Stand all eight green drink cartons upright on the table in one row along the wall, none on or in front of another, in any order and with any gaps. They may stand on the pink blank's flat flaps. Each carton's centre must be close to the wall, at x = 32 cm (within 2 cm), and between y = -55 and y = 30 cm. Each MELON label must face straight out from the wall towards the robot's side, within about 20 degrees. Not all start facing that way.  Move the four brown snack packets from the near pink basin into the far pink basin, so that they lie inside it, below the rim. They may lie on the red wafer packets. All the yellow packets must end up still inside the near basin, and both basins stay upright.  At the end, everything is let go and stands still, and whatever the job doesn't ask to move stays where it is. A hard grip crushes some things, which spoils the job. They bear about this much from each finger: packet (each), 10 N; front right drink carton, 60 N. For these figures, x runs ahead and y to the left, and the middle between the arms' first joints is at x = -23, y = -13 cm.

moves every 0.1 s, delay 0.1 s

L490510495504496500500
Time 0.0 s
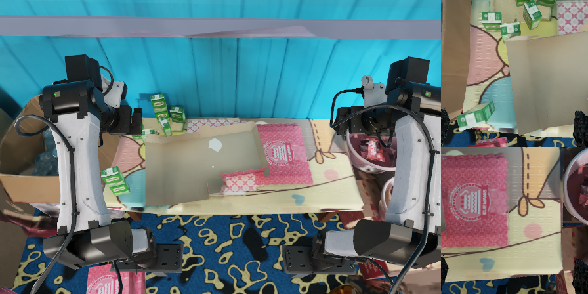C557 R591634357502588548600499496094 L436636356500588548600500501094

L481520490507492501500
L482516490508493501500
L481508492514492502486
L478508496517492503486
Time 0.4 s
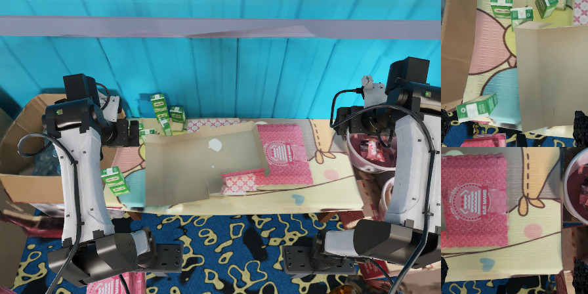C557 R591634357502588548600499496094 L431645351496588547600500509091

L475516492517491502493
L475516494518491502500
L476515497520492503500
L478513499519493503500
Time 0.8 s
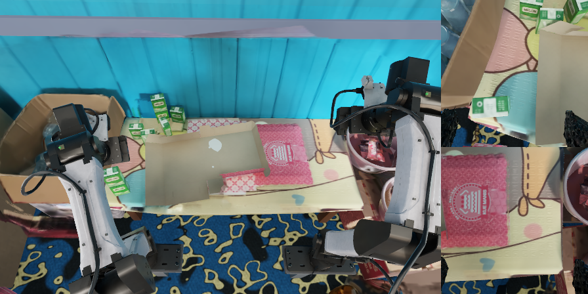C557 R591634357502588548600499496094 L424653346487584553598501522081

L484514503517497503500
L489512508515500503500
L494512509512502503500
L496507509511503503500
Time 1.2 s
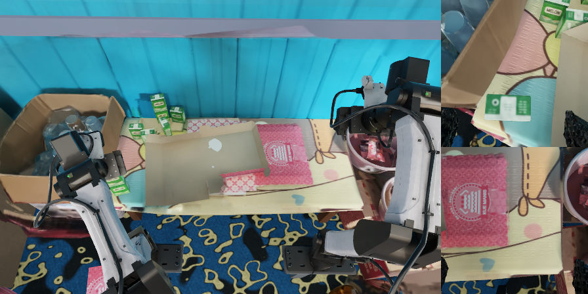C557 R591634357502588548600499496094 L418665342479577560595500533081

L498502509510503503500
L499500509509503502500
L500499508507503502500
L501499507507503501500
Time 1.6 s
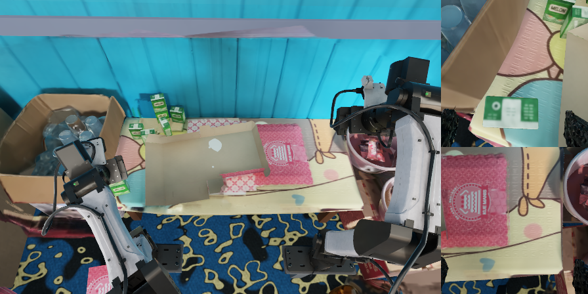C557 R591634357502588548600499496094 L417670342478575562594500533081

L501499507506503501500
L501499506506503501500
L501499506506503502500
L502498506506503501500
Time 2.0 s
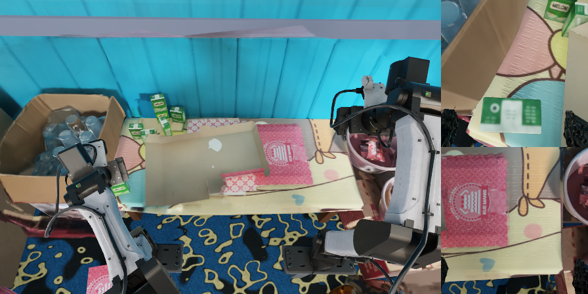C557 R591634357502588548600499496094 L416673342479575563595500533081

L502495505506503501500
L502492506506503501500
L502491505506503501500
L502492505505503501500
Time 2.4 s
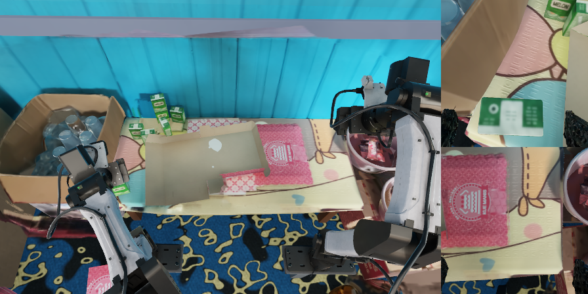C557 R591634357502588548600499496094 L416674343478574563595500533081

L502492505505503501500
L502492505505503501500
L502493504504502501500
L501495503503501500500
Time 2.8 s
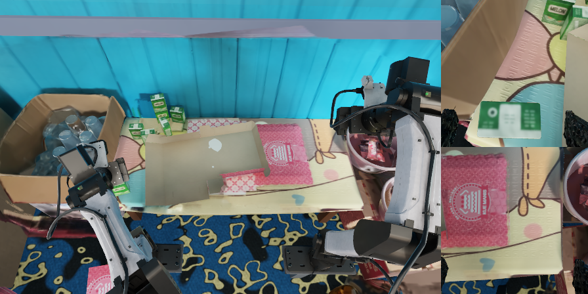C557 R591634357502588548600499496094 L416673343479572566595500531081

L501498501
hold
hold
hold
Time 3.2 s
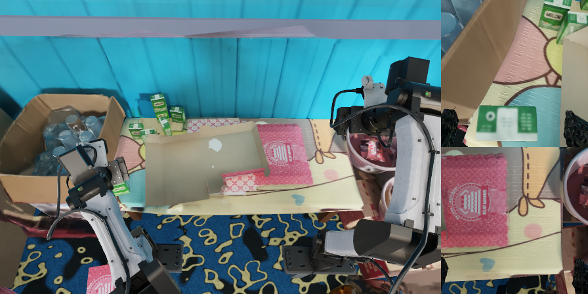C557 R591634357502588548600499496094 L417672344479571567595499530081

L499507499500500500493
L499512499500500500493
L499514499
L499508501
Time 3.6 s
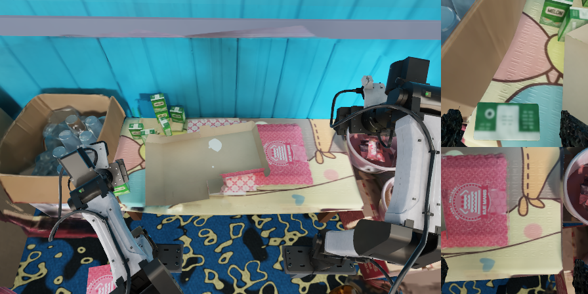C557 R591634357502588548600499496094 L417675343480572567595499530075

L498504502
L498504502
L498507501
L499507500
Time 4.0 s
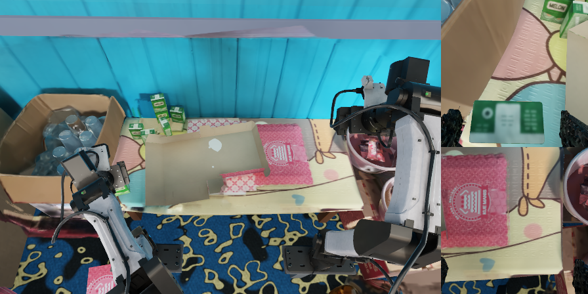C557 R591634357502588548600499496094 L417677343480572567595499530075

L499507501
L499504501
L499501501
L499499501
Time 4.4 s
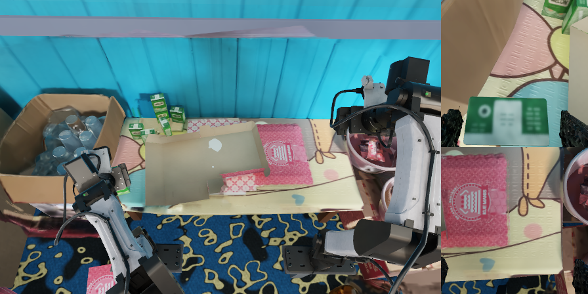C557 R591634357502588548600499496094 L417680343480572567595499530075

hold
hold
hold
hold
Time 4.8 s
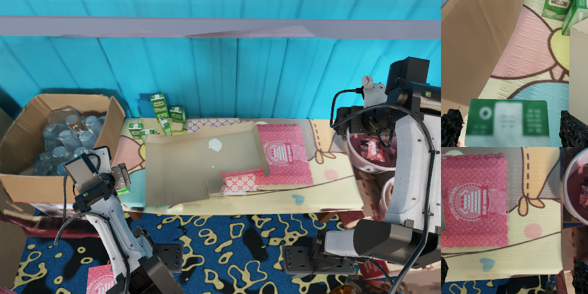C557 R591634357502588548600499496094 L416680343480571567595499530075

L500500500499499500468
L500500500499499500468
L500500500499499500485
L499500500499499500494
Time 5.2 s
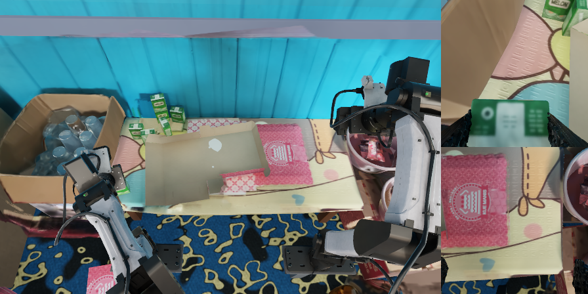C557 R591634357502588548600499496094 L416680343479571567595499530049

L499500499499499500494
L499500499499499500494
L499486499499499500505
L499473499
L509459507500500501500
L518451516501502501500
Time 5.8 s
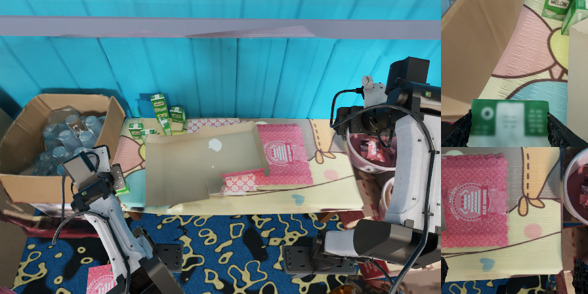C557 R591634357502588548600499496094 L417676343479572567595499530049

L529466523
L530482523499499499500
L528495522498497498500
L525495524499495499500
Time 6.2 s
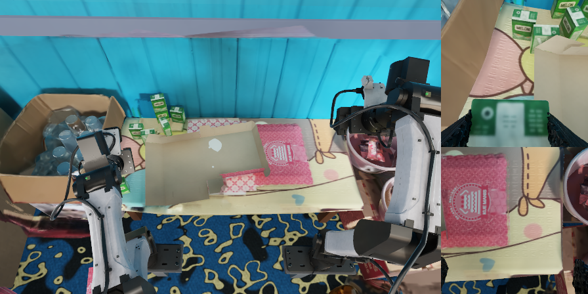C557 R591634357502588548600499496094 L428667352486571569598500520049

L522489528502494500500
L523483532505495501500
L523479536507494501500
L524478538508495501500
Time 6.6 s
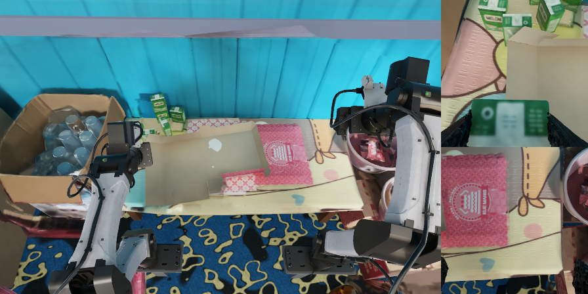C557 R591634357502588548600499496094 L439670358489576564599500516049

L525478539509495501500
L525479539509495500500
L526480539509496500500
L528480540509496500500
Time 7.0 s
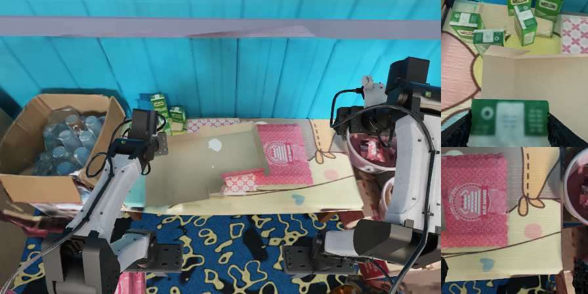C557 R591634357502588548600499496094 L450670367490576564599501514049

L529480540508497500500
L530480540508497499500
L530480540508498499500
L531481539508498499500
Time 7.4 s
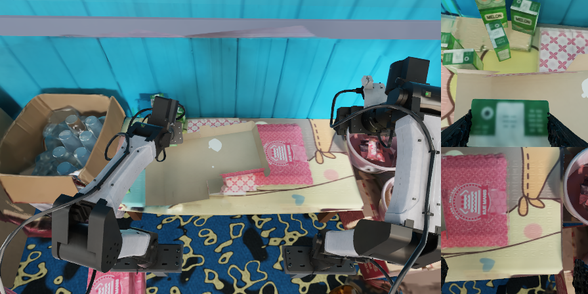C557 R591634357502588548600499496094 L460669377492576565599502511049

L533483539507498499500
L533484539507498499500
L533484538507498499500
L533485538507499499500
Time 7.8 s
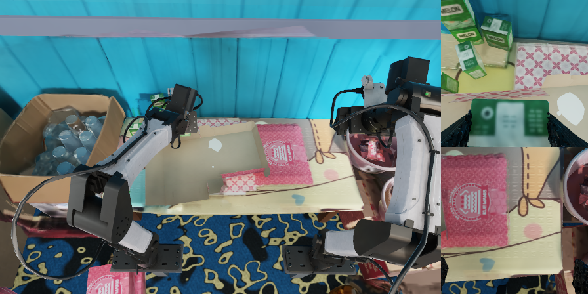C557 R591634357502588548600499496094 L471668387494575566600501508049

L533485537506499500500
L534486537506499500500
L534487536505499500500
L533490534504499500500
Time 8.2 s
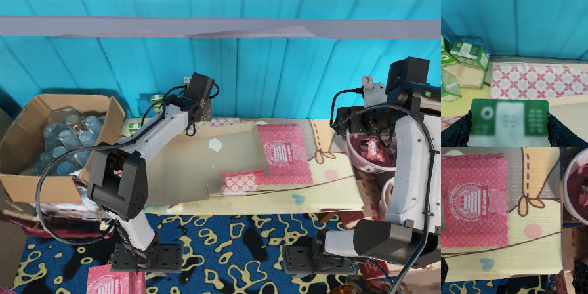C557 R591634357502588548600499496094 L483666398497573568600500504049

L532493532503499501500
L531495530502499501500
L531496529501500502500
L531499528501500502500
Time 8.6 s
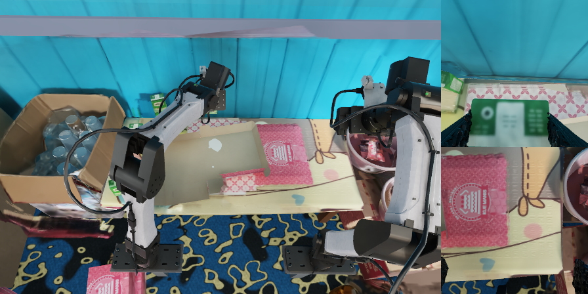C557 R591634357502588548600499496094 L494665409500572570600499501049

L531502528501500502500
L530505527500500502500
L522519520
L514532514
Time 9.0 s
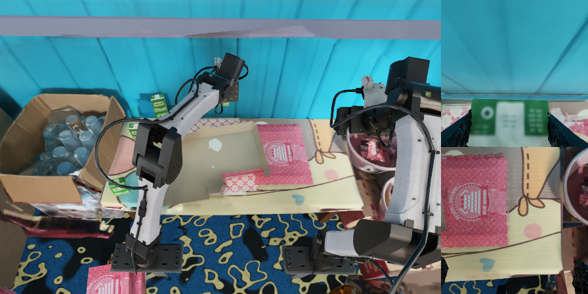C557 R591634357502588548600499496094 L505665419503571570600498498049

L507535508499498503500
L504540508501498502500
L503545508502497501500
L502543507503497501500
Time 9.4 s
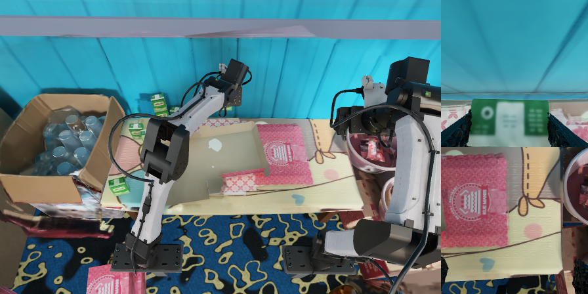C557 R591634357502588548600499496094 L507675420502573568600500497049

L502537510504497500500
L502529511505497499500
L501523512505497499500
L500520511505497499500
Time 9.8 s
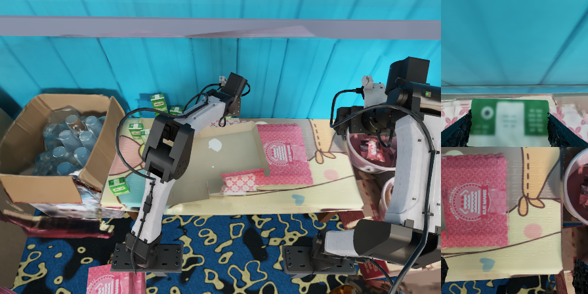C557 R591634357502588548600499496094 L507687420502574567600501497049

L499519510504497500500
L498518508504497500500
L498517507503497501500
L498516507503497501500
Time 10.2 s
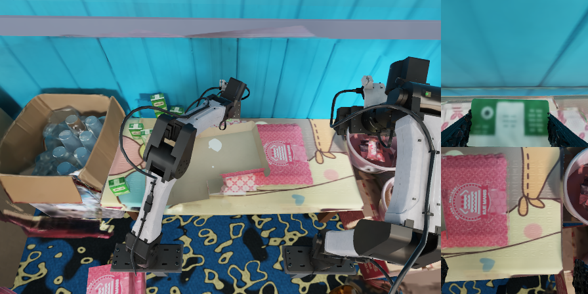C557 R591634357502588548600499496094 L508690421502573568600500497049

L498516507503497501500
L497517506502497501500
L497516506502497502500
L497513506502497502500
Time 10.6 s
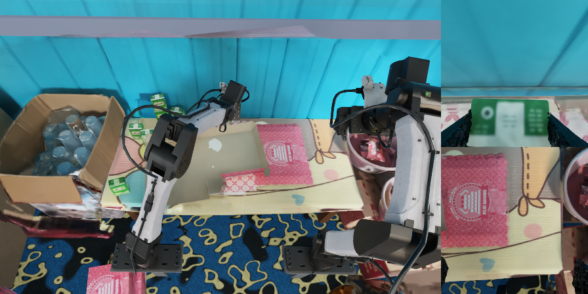C557 R591634357502588548600499496094 L508693421503573569600499497049

L497510505502497501500
L496509505502497501500
L496508505502497502500
L497508504501497502500
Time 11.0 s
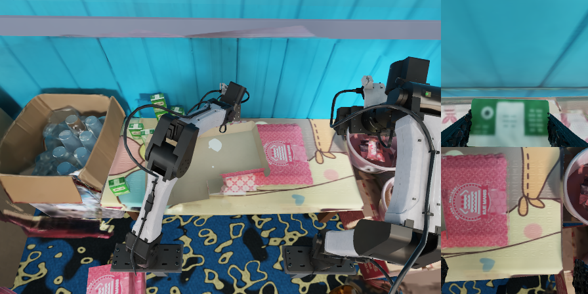C557 R591634357502588548600499496094 L508695422502572569600499497049

L497505502
L498501502
L499497502
L500498501
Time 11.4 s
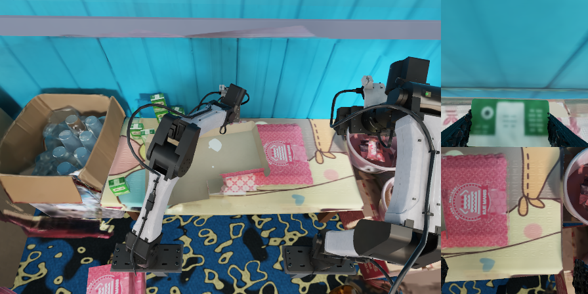C557 R591634357502588548600499496094 L507697422500572569600501499049

L501498501
L501498501
L501498501
L501498501
L501498500
L501498501
L501498501
L501498501501500499517
L501498500501500499517
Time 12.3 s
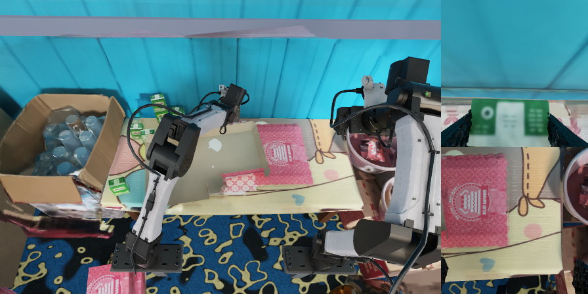C557 R591634357502588548600499496094 L507697422499572570600501500051

L501498500500500499510
hold
hold
L500501498
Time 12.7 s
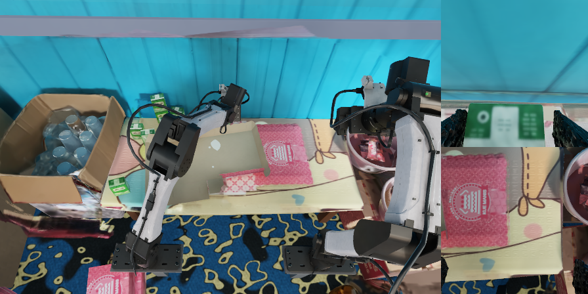C557 R591634357502588548600499496094 L507696423500571571600500500064

L501487495499501501500
L502474491
L492458490
L483443489500499500500
L470442492501497500500
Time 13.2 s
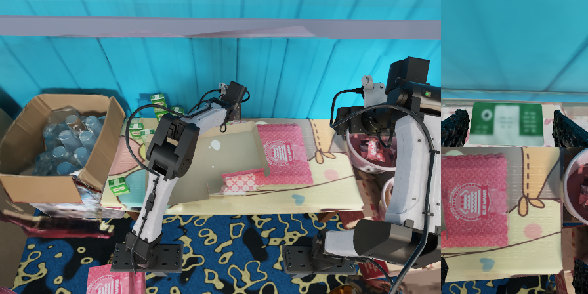C557 R591634357502588548600499496094 L507693422499572569600501500064

L462448497503496499500
L452462500502494500500
L447476500500494502516
L448487496498495503516
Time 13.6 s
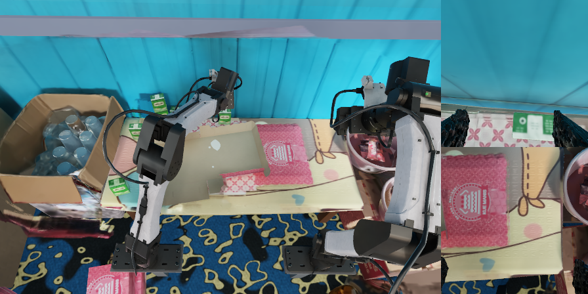C557 R591634357502588548600499496094 L497678423497568573600498506068

L451489494498497503508
L453487493499497503500
L454483495500498502500
L455480496500498502500
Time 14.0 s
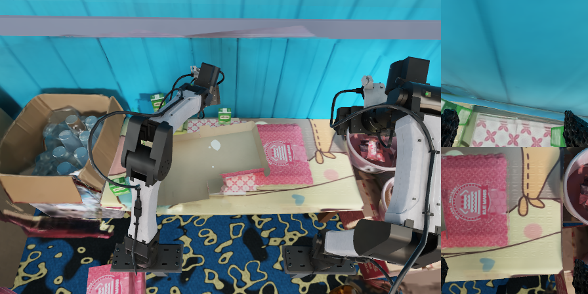C557 R591634357502588548600499496094 L482675424489568572599500515080

L456480497500499501500
L456482496500499501500
L457484494499500501500
L458485494499500501500
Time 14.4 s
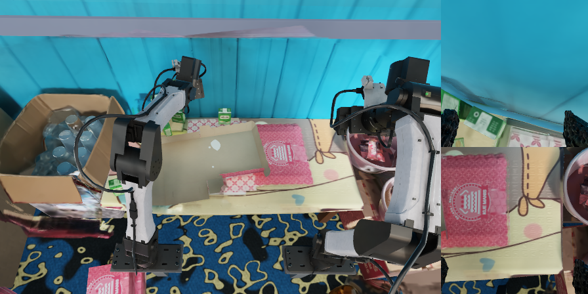C557 R591634357502588548600499496094 L466670426483566573597500523080

L459485494499500501500
L460485494499500501500
L462489495499500501500
L467492495499501501500
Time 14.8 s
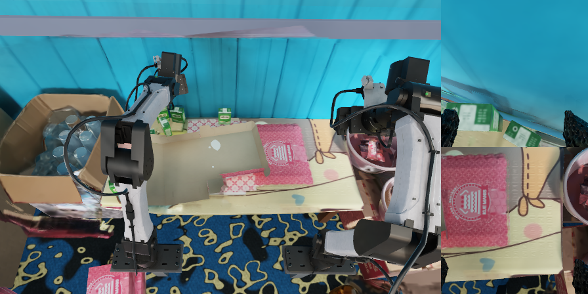C557 R591634357502588548600499496094 L452667427478565573596500529080

L474494496500502500500
L481494496500502500500
L491499496501504500500
L498503497501505500500
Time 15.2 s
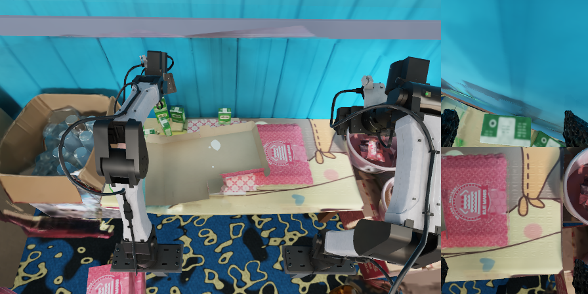C557 R591634357502588548600499496094 L442667427474565571594501533080

L502505497501505500500
L503504498501505500500
L502503499501504500500
L502506499501504500500
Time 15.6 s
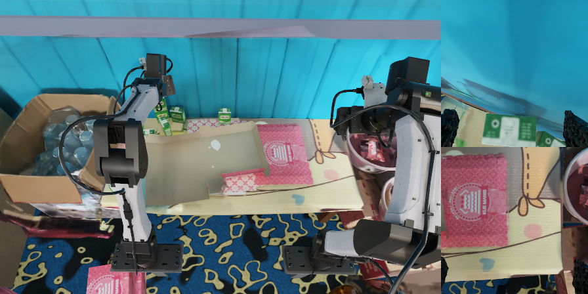C557 R591634357502588548600499496094 L441669427474565571594501533080

L502508499501504500500
L502510498500504500500
L502507498500504500500
L502505498500504500500
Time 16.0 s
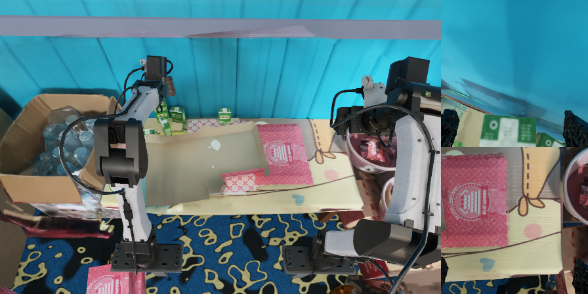C557 R591634357502588548600499496094 L441670427474565572594501533080

L502505498499504500500
L502505497499504500500
L502505497499504500500
L502505497499504500500
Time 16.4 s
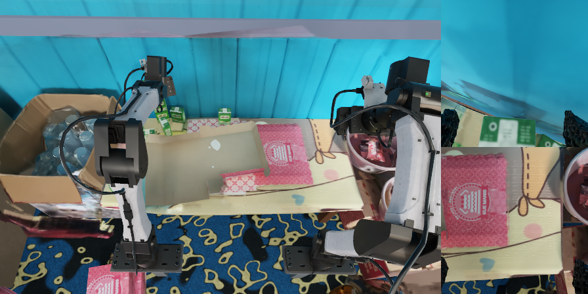C557 R591634357502588548600499496094 L442670427475564572595500533080

L501504497499504500500
hold
L499496500
L500494500
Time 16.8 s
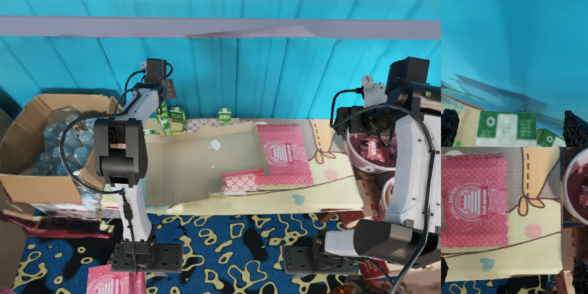C557 R591634357502588548600499496094 L442673426477566572596501530080

L501494500
L500494500
L500495499
L500502498499500499500
L500510497498501499500
